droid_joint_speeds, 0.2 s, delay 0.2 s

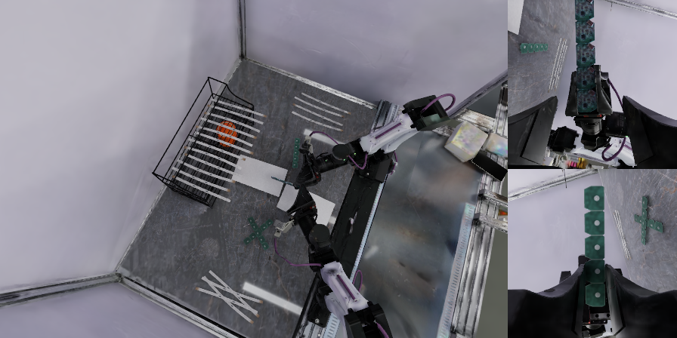R joints 44 78 22 44 3 100, 264 -12 173, 73 65 -22, -28 -1 -96, 23. L joints -48 70 18 41 -5 -100, 234 16 185, 72 -67 -19, 25 -1 97, 81. Camera 305 291 1142, 12 -28 -95, -91 -42 1

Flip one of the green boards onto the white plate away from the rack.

[0.00, -0.01, 0.00, 0.00, -0.01, 0.01, 1.00, 0.00, -0.02, 0.01, -0.08, 0.00, -0.01, 1.00]
